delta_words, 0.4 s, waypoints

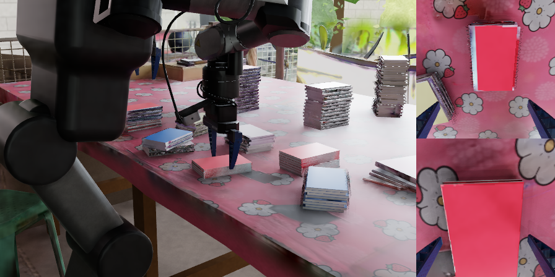R 35 379 1130, 0 100 0, -39 0 92, 101. L -203 230 1551, 0 100 0, -60 0 80, 100. Camera 411, 0 28 96, 100 0 0

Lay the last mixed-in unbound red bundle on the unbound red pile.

R left 2 down 12 near 2 tipaway 0 close 39 L right 0 tipaway 0 open 1
